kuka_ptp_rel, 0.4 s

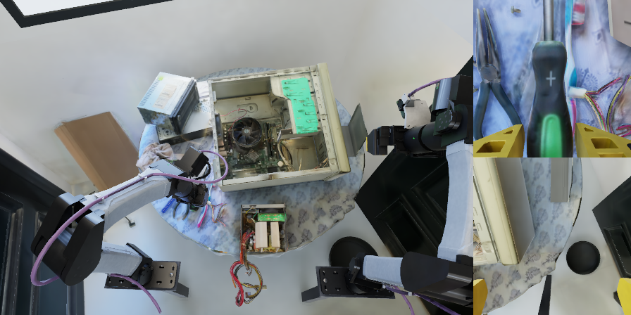R joints -13 78 97 -83 -7 -11, 279 -351 310, 46 3 -89, 2 -100 -2, 93. L joints -32 82 47 -43 0 -20, 227 169 64, 18 -11 -98, -20 -98 8, 32. Camera -100 18 861, 52 3 -85, 3 -100 -1

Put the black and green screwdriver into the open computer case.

L: PTP_REL {A1 0.70, A2 -6.47, A3 12.06, A4 -11.14, A5 -1.38, A6 2.15}
L: GRIP(25.0)
